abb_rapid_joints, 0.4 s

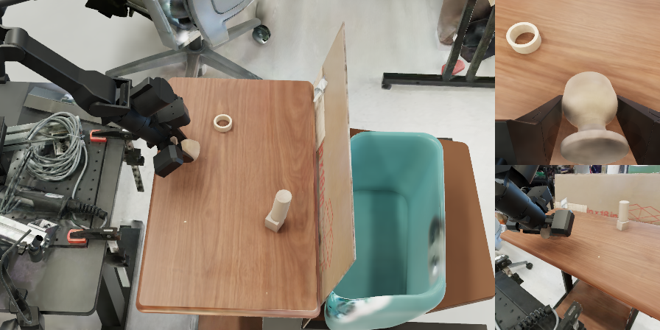R joints 8 99 50 -2 -4 -9, 411 67 38, 61 15 -78, 29 -96 5, 44. Camera 610 -819 1195, -5 59 -80, 100 8 0
MoveAbsJ [7.8,99.1,49.9,-2.3,-3.6,-8.9], vmax, fine, tool0;
g_MoveTo 44.4;

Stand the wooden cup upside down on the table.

MoveAbsJ [7.2,106.2,68.6,-31.9,-2.2,-12.9], vmax, fine, tool0;
g_MoveTo 39.0;
